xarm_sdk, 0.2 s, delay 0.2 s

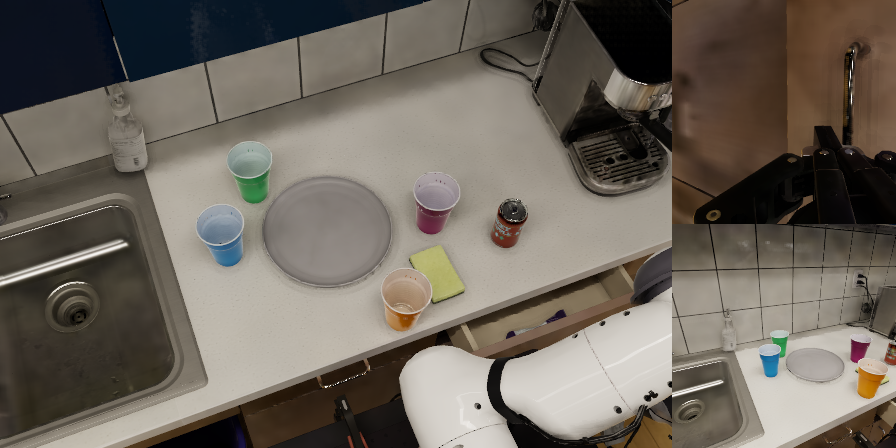R 182 -416 -4, 73 24 -64, 65 2 76, 0. Camera -188 245 1427, 50 -19 -85, -35 -94 0
arm.set_servo_cartesian([181.9, -415.7, -3.7, 130.1, -8.0, 101.2])
arm.set_gripper_position(0)

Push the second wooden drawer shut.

arm.set_servo_cartesian([250.5, -417.3, -10.3, 129.1, -8.5, 100.3])
